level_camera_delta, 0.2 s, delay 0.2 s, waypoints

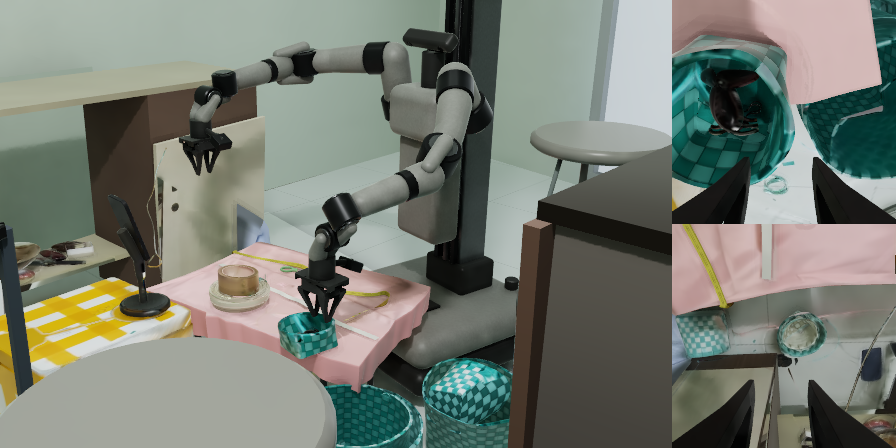R -349 553 1929, 0 100 0, -72 0 -69, 32. L -31 735 1453, -2 100 -1, 72 0 -69, 37. Camera 832, 0 34 94, 100 0 0

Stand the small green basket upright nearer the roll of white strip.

R500500500500499500500 L508512499501501498501
